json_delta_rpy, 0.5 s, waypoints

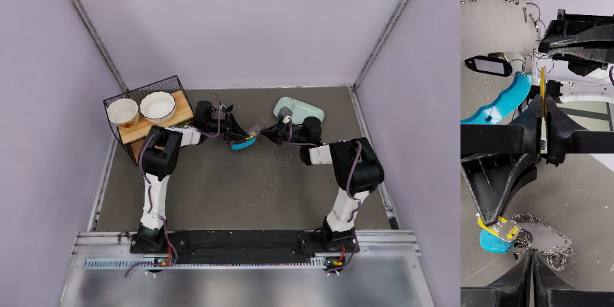R 403 -91 121, 44 89 -9, 90 -45 -1, 3. L 389 -22 120, 1 -99 -16, 1 -16 99, 4. Camera -165 16 960, 49 3 -87, 0 -100 -3

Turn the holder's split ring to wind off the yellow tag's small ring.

{"right": {"position": {"x": -0.8, "y": -1.0, "z": -1.0}, "rotation": {"roll": 3.0, "pitch": -1.3, "yaw": -0.1}, "grip": 0.00}, "left": {"position": {"x": 0.8, "y": 3.2, "z": -3.6}, "rotation": {"roll": 0.3, "pitch": 0.3, "yaw": -0.2}, "grip": 0.00}}
